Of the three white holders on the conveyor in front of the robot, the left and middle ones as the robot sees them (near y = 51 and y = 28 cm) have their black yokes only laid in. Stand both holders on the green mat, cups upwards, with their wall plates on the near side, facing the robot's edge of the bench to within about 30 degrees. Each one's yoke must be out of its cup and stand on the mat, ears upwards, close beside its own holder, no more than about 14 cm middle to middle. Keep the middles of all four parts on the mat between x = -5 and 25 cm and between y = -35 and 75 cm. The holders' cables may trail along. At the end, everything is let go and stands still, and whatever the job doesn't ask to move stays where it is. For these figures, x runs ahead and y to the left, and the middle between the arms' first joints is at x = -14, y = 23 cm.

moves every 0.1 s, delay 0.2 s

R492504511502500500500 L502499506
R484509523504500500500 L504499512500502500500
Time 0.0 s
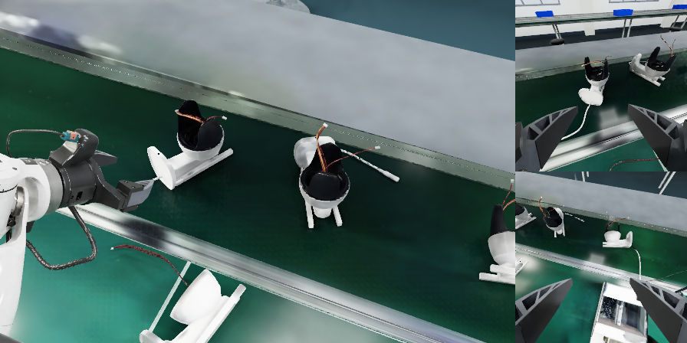C550 R582631301509582557599498488089e583576189 L449664385547560565580501440090e418657272

R470515536505499500492 L505498518500503500460
R463518545506499500492 L506497522500503499460
R457520550508499501500 L509495527500504499471e510495531
R457520551508499501500 L510495530500504499489e511493535
R456522550507499501500 L511492534500504498500
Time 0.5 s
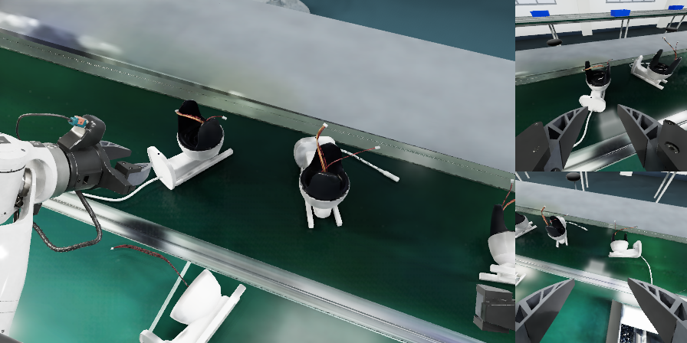C550 R570638320512574566599497485082e590590206 L451664394551560562577500436050e418655281

R456522551507499501500 L511493534500505499500
R456523550507499501500 L510493533500505499500
R458523549507499501500 L510494531500504499500
R458523549507499501500 L508494528500503499500e508485529
R459523549507500501500 L508494526500503499500
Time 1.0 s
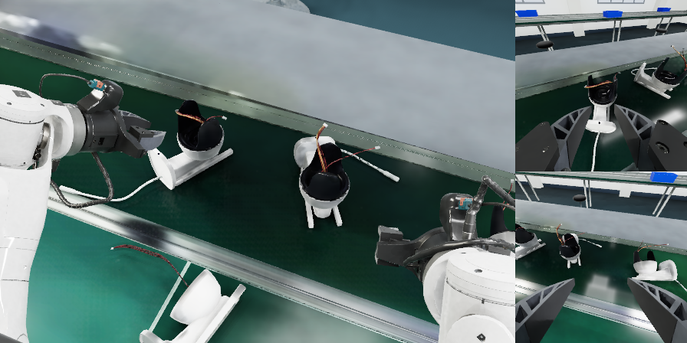C550 R550648347513564576599498485082e588614234 L456662410557560557572498430047e421650297

R460522547506500501500 L507494523500503499500
R462521545506500500500 L506495521500503500500
R468517539505500500500 L505495518500503500500
R472515532504500500500 L505495516
R480510525504500499500 L504496514500502499500
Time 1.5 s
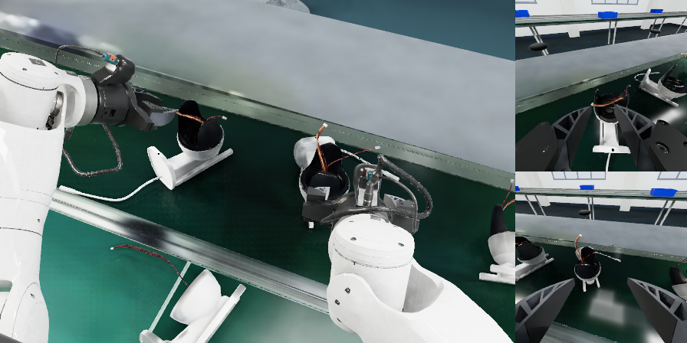C550 R532658370513554583599500484082e575627255 L460661421560559554568497427047e423643309

R483509520503499500500 L503497512
R492504511 L501498507
R498501503 L500498502
hold
hold
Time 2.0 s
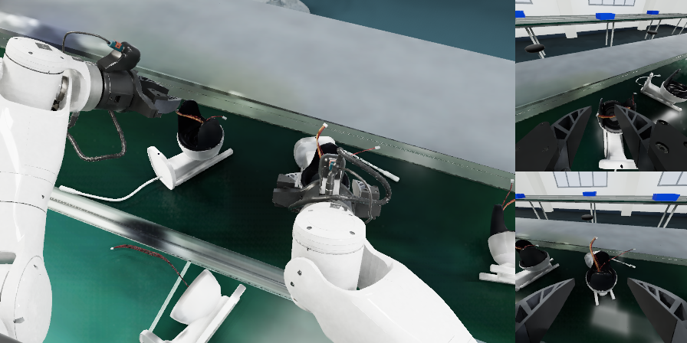C550 R526662378513551585599500485082e567630263 L461660425562559552567497425047e424639314

R501507507 L503509503
R502516513 L507517506
R503523516499499499500 L511523507499502499500
R503524517499498499500 L512523508
R504522516500498500500 L510521508
R504521514 L511519506
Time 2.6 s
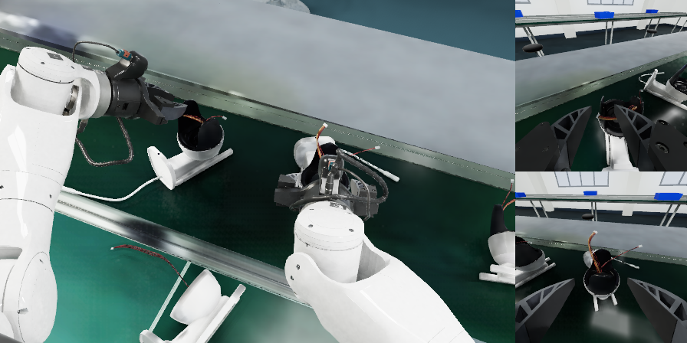C550 R527670385512551585599500486082e565630265 L464668428562559552566497425047e425637315

R503516511 L509515505500501500500
R501511508 L508511503
R500505504500499500460 L505504502500501500460
R500502501500499500460 L503501500499501500460
R500500501500500500460 L501499500500500500468
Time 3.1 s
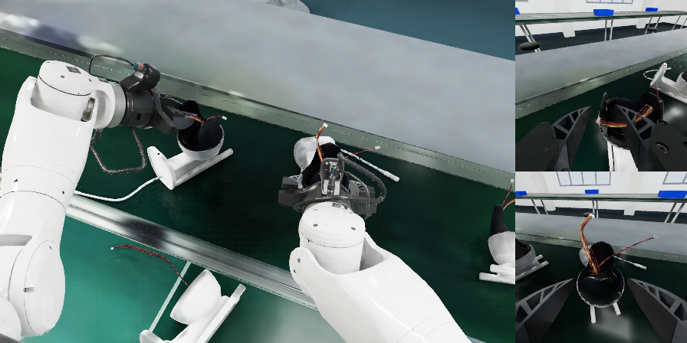C550 R528677389510551586599500488067e562631267 L467675431563559551565497424032e427635317

R501500500500500500460 L500500500500500500488
R501500500500500500460 L500500500500500500490
R501500500500500500460 L500500500500500500490
L500500500500500500490
R501487500 L500487500
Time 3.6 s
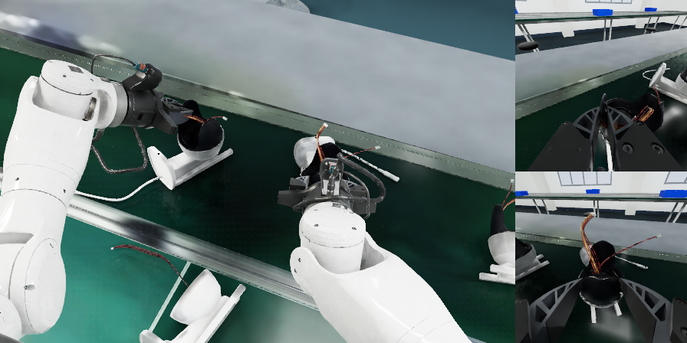C550 R528677390510551586599500488056e562630268 L467675431563559551565497424011e427635318

R501473500 L500474500
R500460502 L500462502
R500457502 L499458502
R500473502 L499473502
R500489502 L499490502
hold
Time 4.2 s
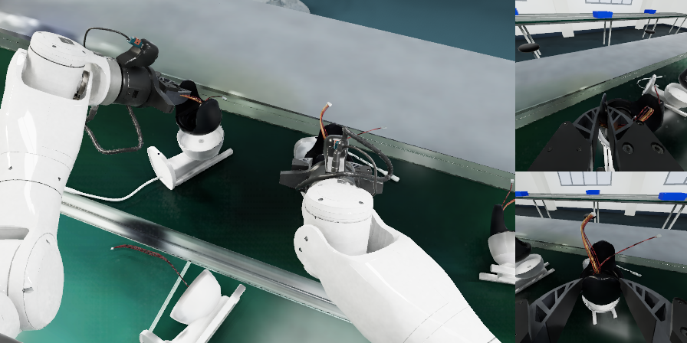C550 R528662390510550586599500488056e565627267 L467660431563559551565497424011e427634318

hold
R502500485500502500490 L495500488
R503500472 L490500476
R504502457500503500490 L484504462
R507501447500505500490 L480506452
R505503440500505501490 L478508446
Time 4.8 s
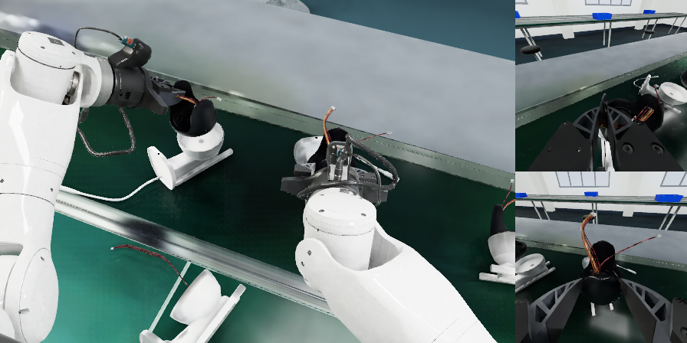C550 R530662379514550585599499484056e569629261 L464659422563559551564497424011e424640311

R506504438500505501490 L477509444499499500490
R506506438500505500490 L477511443
R506507438500505500490 L478513442
R505510437500505501490 L478515442e478514442
R506512437500505500490 L478515443499499500490e479509439
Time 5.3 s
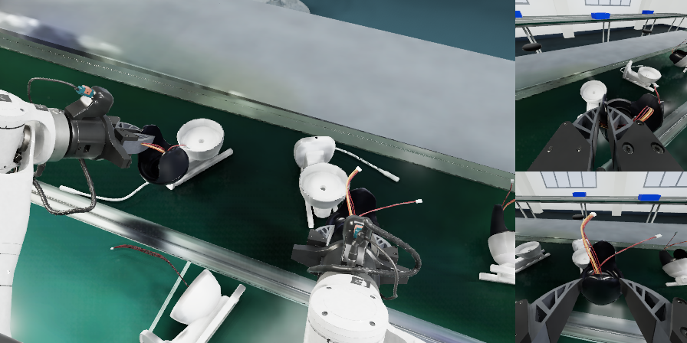C550 R534664348523550583596500474056e577631241 L453662394563559551565497424011e415652287

R505514436499505500490 L476518443
R505516437498505501490 L477518443
R505517438498504501490 L479520444
R506518439499504500490 L479521446499498500490e493490437
R505525448499504500490e500492466 L483526456e494487446
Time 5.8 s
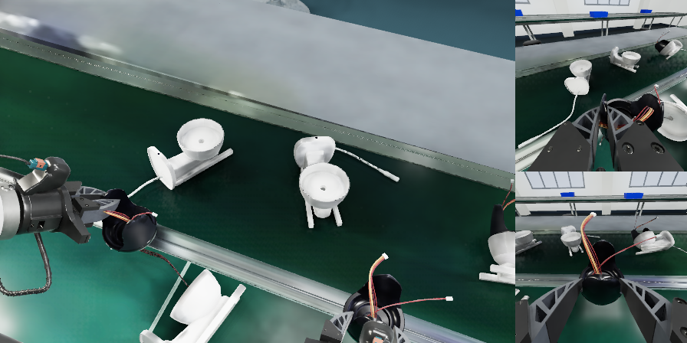C550 R538670316531549581593500464056e582627221 L442669367563558552565497424011e409655259

R503531458498503500490e496497472 L486534464
R502533474 L492532479
R501532486 L496531489
R500525494 L499523496
R499519497 L500517497e497498496
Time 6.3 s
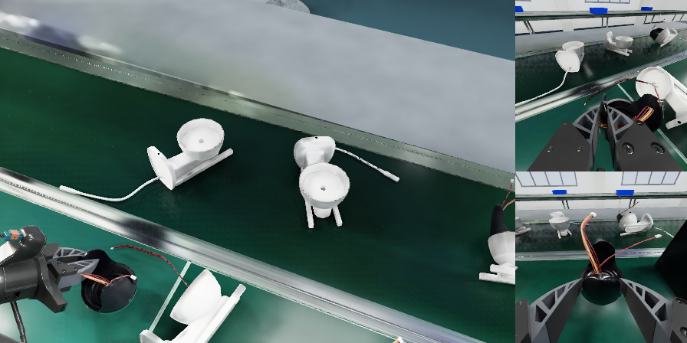C550 R540684299535550579591500460056e582625209 L436683352562559553566497425011e410651241

R498510500500501501526 L500509499500500500536e495498497
R498504500500501501526e495505494 L500504498499500500536
R498501500500500500521e496503493 L500501500500500500526
L500500500500500500507
hold
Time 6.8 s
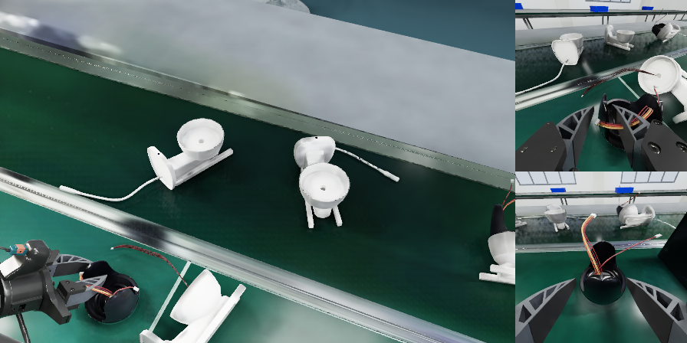C550 R540689298536550579591500459080e580627208 L436687352562559552567496426045e409651239

hold
R501486504 L503488502
R504473509 L506476505
R507458522500500501500 L510461513
R507451530499499501500 L513453520
R503463549499497502461 L517464537501501502500
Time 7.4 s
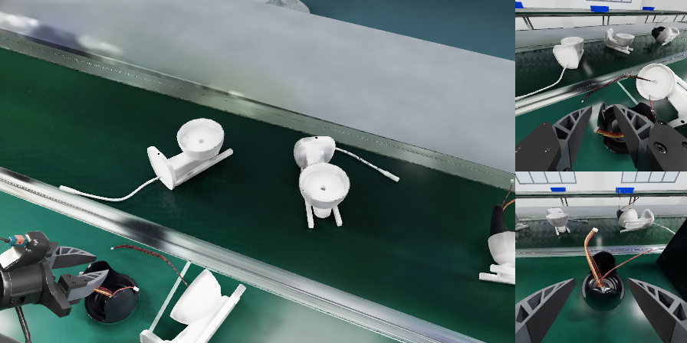C550 R541681301535553577591499459081e581627211 L438679354562560552567494426045e408651245

R499482562496496503461 L518480552500500502500e486506560
R498490569495496504475e488525540 L518490560499500502500
R498491570496496505494e485522544 L518495560498500502500
R499494568495496505500 L517495561498500501500
R498495568494496504500 L517494561499500501500
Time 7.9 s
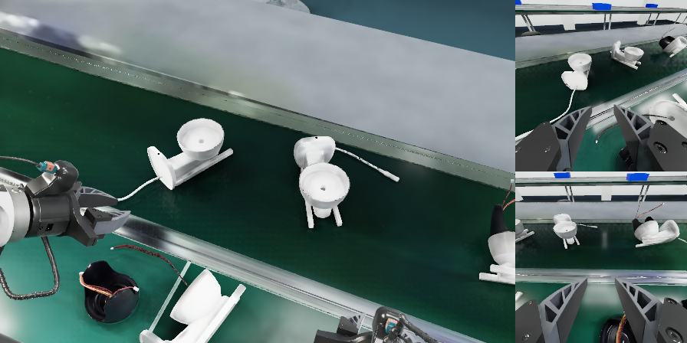C550 R540672330525563574594502467043e579631227 L447671377559563550568494427045e404653269

R498495568494496504500 L516495562499499502500
R497495567494496505500 L518495561498499501500e524484560
R498496564494497505500 L517494557498499501500e526481555
R498497560494497504500 L519492553499499500500
R498498551495497503500 L515493545499500500500
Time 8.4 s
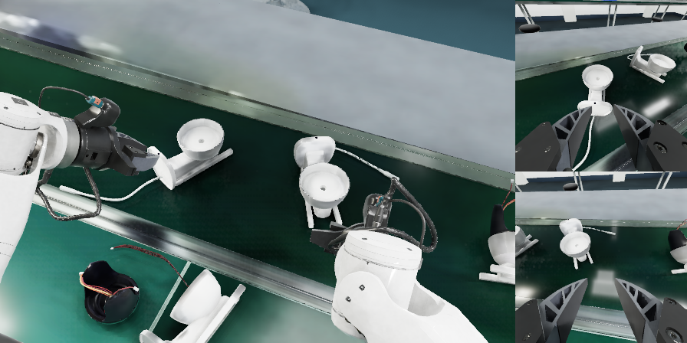C550 R538671364513573567597506475043e571632253 L454672407556568547569492428045e411647298

R499499543496497503500 L513493538499500500500
R498501533496498502500 L509494531
R500500526497499501500e491480525 L508495524500500500500
R498500513e497486513 L506497513
R502500503 L504497504
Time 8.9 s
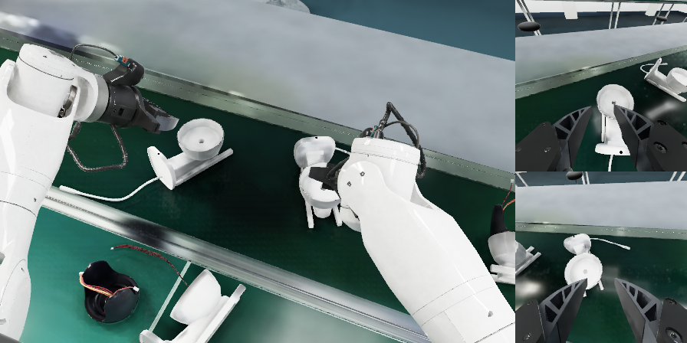C550 R537670385506578562597509479043e563626271 L459671424555569546570491429045e418637314

R500503499 L502498501
R500502499 L502500500
L502500500
hold
hold
hold
